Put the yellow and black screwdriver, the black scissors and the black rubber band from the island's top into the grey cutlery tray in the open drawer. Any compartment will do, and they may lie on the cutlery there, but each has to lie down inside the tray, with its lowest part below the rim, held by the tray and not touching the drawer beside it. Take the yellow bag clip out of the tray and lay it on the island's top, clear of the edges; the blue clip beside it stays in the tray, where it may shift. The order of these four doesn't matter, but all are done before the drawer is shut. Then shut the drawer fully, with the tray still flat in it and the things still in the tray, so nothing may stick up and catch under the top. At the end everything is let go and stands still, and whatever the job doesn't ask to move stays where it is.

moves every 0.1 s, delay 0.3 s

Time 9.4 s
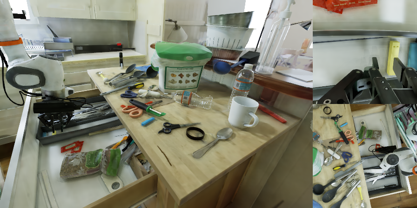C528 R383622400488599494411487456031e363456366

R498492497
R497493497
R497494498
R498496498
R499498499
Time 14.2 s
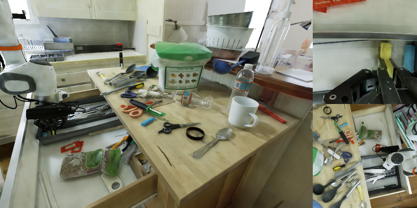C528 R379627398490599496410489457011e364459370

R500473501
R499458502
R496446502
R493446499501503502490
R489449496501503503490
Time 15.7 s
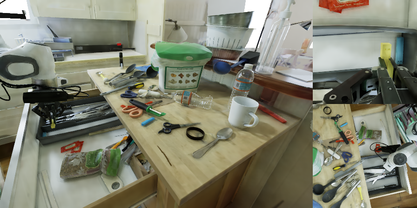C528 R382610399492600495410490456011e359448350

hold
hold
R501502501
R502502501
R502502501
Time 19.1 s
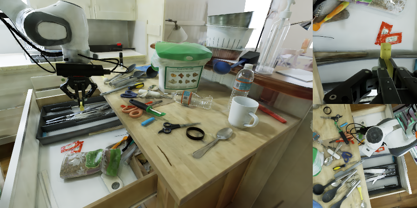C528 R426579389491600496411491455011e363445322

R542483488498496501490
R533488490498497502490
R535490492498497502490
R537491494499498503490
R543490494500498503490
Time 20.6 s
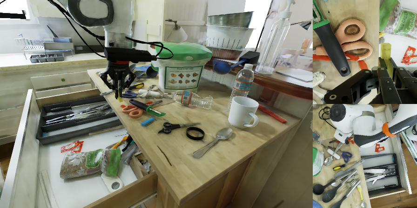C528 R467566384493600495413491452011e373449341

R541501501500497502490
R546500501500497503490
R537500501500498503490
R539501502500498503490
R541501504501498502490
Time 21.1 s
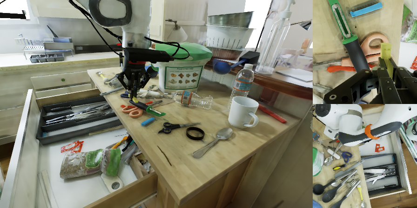C528 R482565384493600494413491451011e381454352

R547500505501497502490
R536500504501497503490
R538502503501497503490
R542502504502498503490
R548502505502498502490
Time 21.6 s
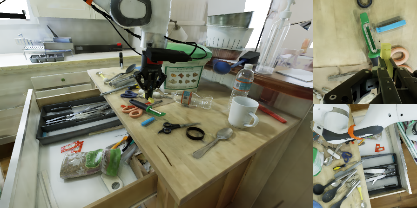C528 R497565383493600493414490450011e390462359

R538502504502498502490
R531513504502497502490
R523521504502497502490
R519525505502498502490
R516523504502498502490
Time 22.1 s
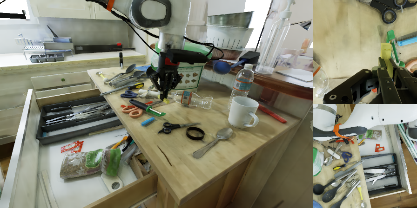C528 R509566384493599493414490450011e399471362

R512520504503498502490
R509515503503498502490
R506512503503499501490
R505509503503499501490
R504508504504499500490
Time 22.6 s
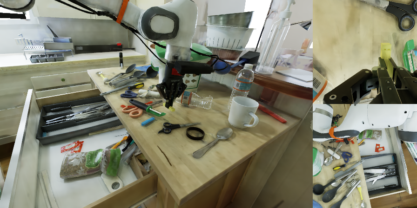C528 R514575384491599492415488449011e405479365

R504508504504499500490
R505507503504499500490
R505507502504499500490
R505506502504499500490
R505504503504498500515
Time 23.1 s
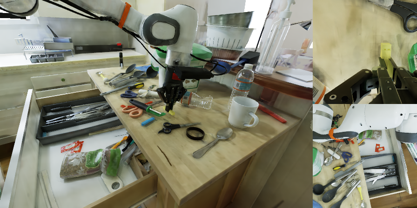C528 R514579384491599491415487449011e407481365

R505502503504498500515
R505501503504498499515
R505500503504499499507
R504500503504499500500
R503500502503499500500
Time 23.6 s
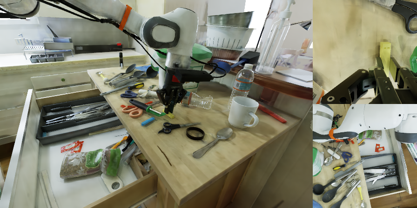C528 R514580384490599491415487449026e407482365

R502500501
hold
hold
hold
hold
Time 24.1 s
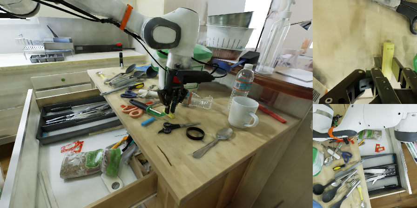C528 R515580384491599494415489448026e408482365

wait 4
R500496499
R500492499
R500481499
R499471499
R503456490
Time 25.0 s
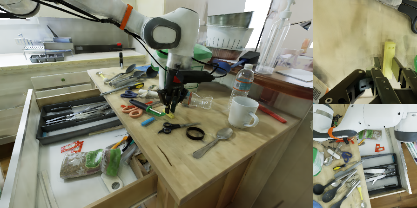C528 R515580385491599495416489447026e408482364

R506444482500500501500
R514455470500499500500
R520471461500497499500
R522488457499497499500
R523499457499496500500
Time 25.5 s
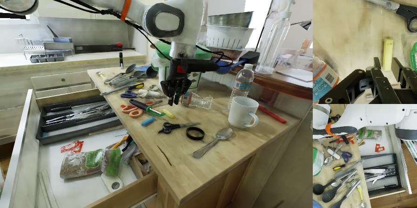C528 R519569385493600497415493447026e408480362

R525504460499496499500
R525506466499496499500
R520506477500497500500
R518506483500497499500
R516505487
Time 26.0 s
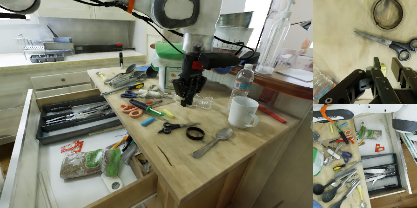C528 R528564369497600499417497444026e412480356

R515504488500498500500
R514503489501498500500
R512503491
R509503492
R506503494500498501500
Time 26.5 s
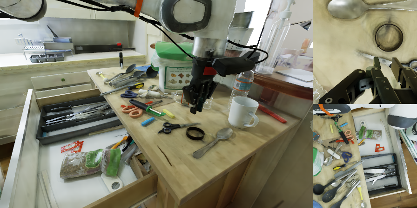C528 R535565361499600499419499442026e416484352

R505503495
R504503495
R504503496
R502503497
R500502499e504504495
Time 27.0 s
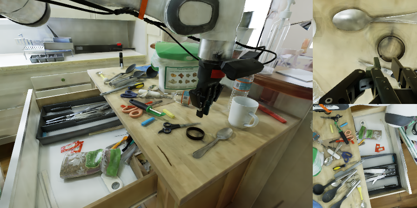C528 R539565357501600499419500441026e419487350

R498502501e502502496
R497501500
R496501498
R496501497
R497501497
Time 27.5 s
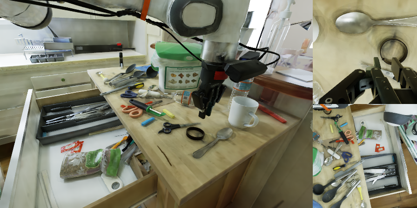C528 R540566357501600502419502441026e420488349

R498501498
R499501498
hold
hold
hold
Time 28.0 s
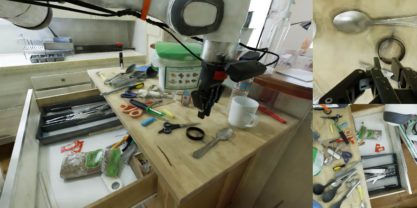C528 R539566357499600500420499440026e420489348

hold
hold
R501512501
R501524502
R502531502
R504534502
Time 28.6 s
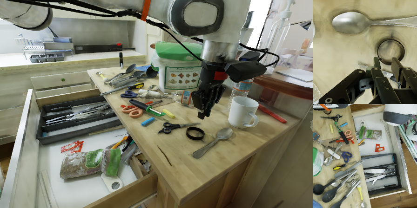C528 R539566356499600499420499440026e421489348

R506531502
R506526502502500497500
R505519502502500497500
R504514502502500497500
R502509502502500497500
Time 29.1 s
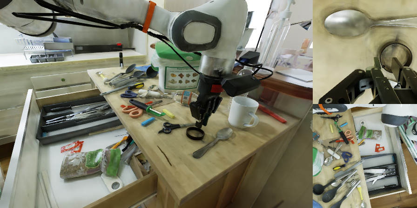C528 R539578357497600498420496440026e422493349

R502507502503500498500
R501505502503500498500
R501503502503500498500
R501503502502500498474
R501503503502500498474
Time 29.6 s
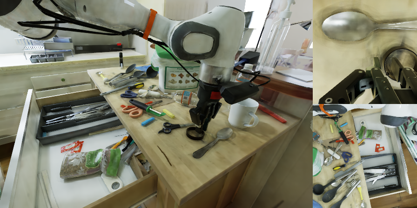C528 R540581357498600498420497440026e423495349

R501503503502500498477
R501502503502500498487
R499501503502500499495
R499501503
R499501502
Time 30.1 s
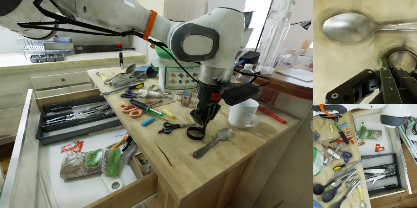C528 R541582357499600498420498440004e423495349

R499501502
R498501502
R498501502
R498501502
R497497501
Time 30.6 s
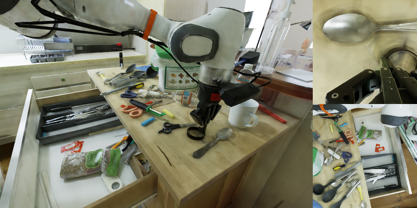C528 R541582357499600500419499441004e423494349

R496493501
R496483501
R496473500
R496459498
R495449496
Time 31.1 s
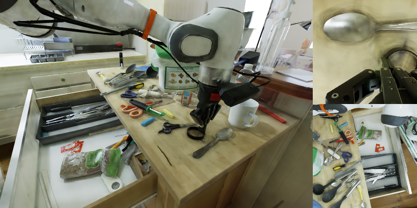C528 R541581357500600500419500441004e422493349

R494450495
R494454494
R495469494498500502496
R496482493497500502496
R496490493497500503496
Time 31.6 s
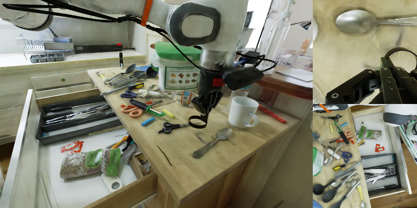C528 R541569359502600502420503440004e420489349

R496494493497500503496
R496494492497500503496
R497493492497500502496
R498494493497500502496
R500495494497500501496
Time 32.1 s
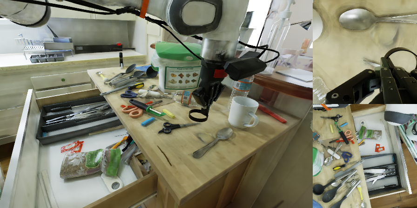C528 R540565359501600503420503440004e420487348

R501498496
R502500497
R502502498
R502503499
R502503499
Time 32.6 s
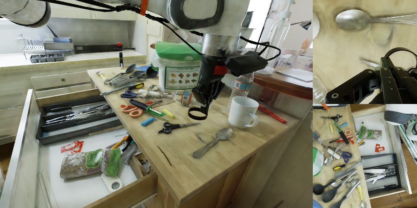C528 R539562357500600501420500440004e420487348

hold
hold
hold
hold
hold
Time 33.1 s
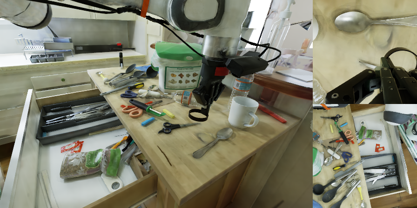C528 R540564357500600500420499440004e420488348

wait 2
R487500502
R474501504
R459501506
R448499508
R439498509501501500496
R446497506
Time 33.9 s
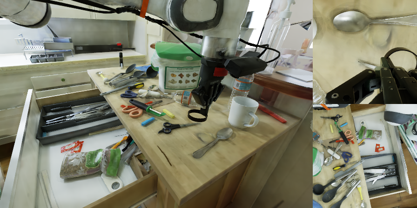C528 R538564357499600499420499440004e419486349

R443499505
R442500504
R437501504502501499496
R446501504
R444501505503501499496
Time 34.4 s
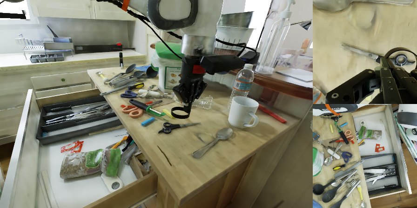C528 R523564360499600498419498441004e406472352

R442501505503501499496
R438501504502501499496
R447500504
R446500506503501499496
R444501506503501498496
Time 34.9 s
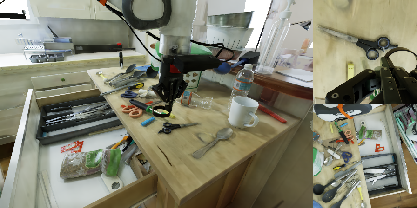C528 R510565361499600497418497442004e396463351

R440502505503501498496
R448501505503500498496
R446501506504500499496
R444502507504500499496
R440503507504501499496
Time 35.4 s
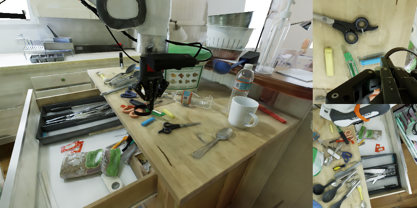C528 R493565363499600496418497443004e384454345

R449503507504500498496
R447504509504500498496
R445506510504500498496
R440508513504500499496
R449507513505500499496
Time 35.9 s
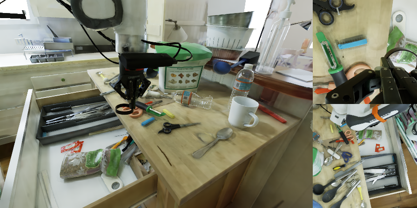C528 R478565365499600496417497445004e375449336

R449508514505500498496
R448509514504500498496
R443512516504500498496
R451510515504499499496
R451511516504499499496
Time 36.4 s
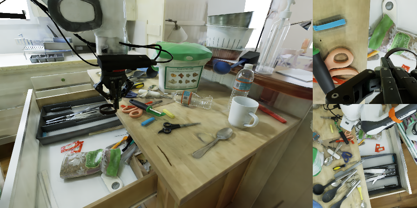C528 R465568367499600496416497446004e369446329

R451513516504500499496
R447516518504500498496
R454514515504500498496
R454515516504499499496
R453517517504500499496
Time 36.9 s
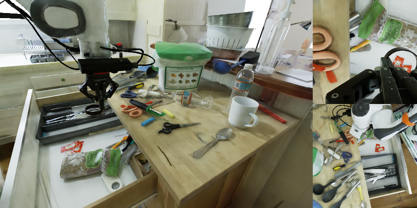C528 R451572372499600496415497447004e363445323

R450520519504500499496
R457516516504500499496
R457518516503499499496
R456519517503500499496
R452521519503500499496
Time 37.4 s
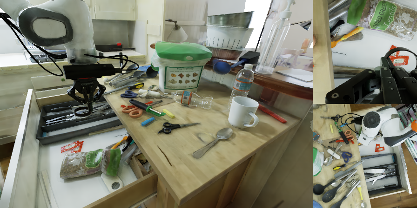C528 R438578378499600497415497448004e360445322

R459518516503500499496
R458519516503500499496
R458521516503500499496
R454524518
R461521514
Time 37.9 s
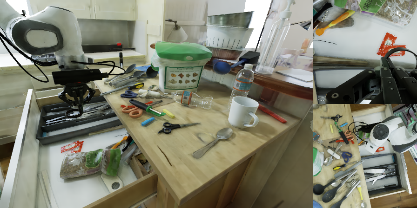C528 R425585384500600497415498448004e359444323

R460523514
R459524515503501501496
R454526518503502501496
R461522514502502501496
R460523514
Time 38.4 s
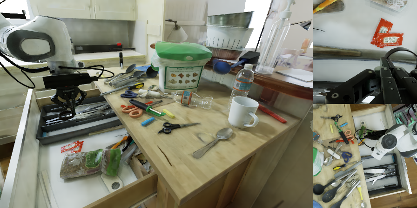C528 R414590390501600498415500448004e359444326

R459524514502502501496
R455526516502502501496
R462523512
R464527510
R466531510502502501496
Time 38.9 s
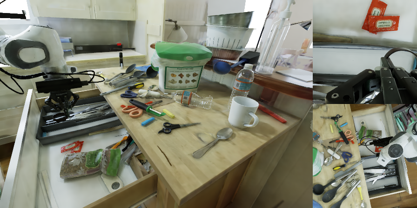C528 R402598397501600498414500449004e361445334

R464536510502502501496
R471529506
R478533502
R487533500
R491533500
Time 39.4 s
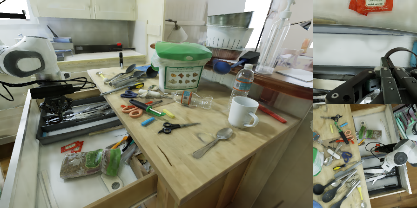C528 R389608403500600499414500449004e362448347

R493532500
R496523498
R500519497
R502516496
R502514496
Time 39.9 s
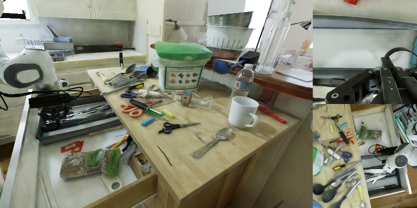C528 R385618404500600499413499451004e365453360

R501512495
R501511495
R501511495
R501510494
R501508494
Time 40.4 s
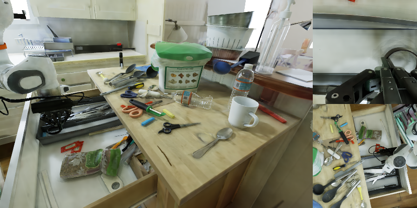C528 R385623405500600499413499451004e368457366

R501507494
R502504494501499500516
R502502494501499500516
R502501494501499499515
R502500494501499499506
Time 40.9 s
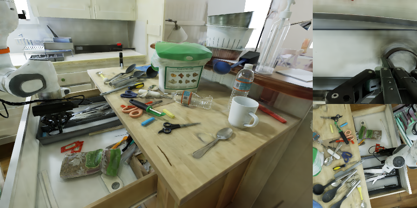C528 R385626405499600499413499451005e369459369

R501500494
R500499494
R498499494
R498499495
R498498497
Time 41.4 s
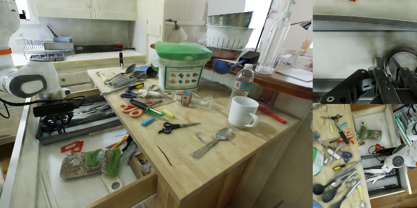C528 R386627404500600499413499452020e370460370

R499498499
R499498500
R499498501
R499498501
R499498501
